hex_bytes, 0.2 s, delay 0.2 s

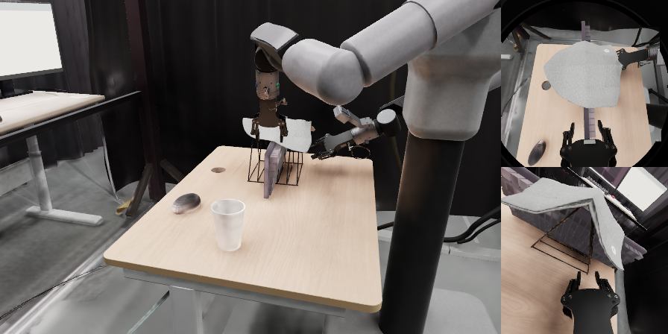R 221 442 1246, -87 46 19, -4 -44 90, 35. L 55 326 1044, 6 94 33, 98 1 -20, 60. Camera 501, 0 37 93, 100 0 0

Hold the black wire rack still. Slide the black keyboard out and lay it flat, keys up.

7FB8058E88008008008177EC80392C80080080025D
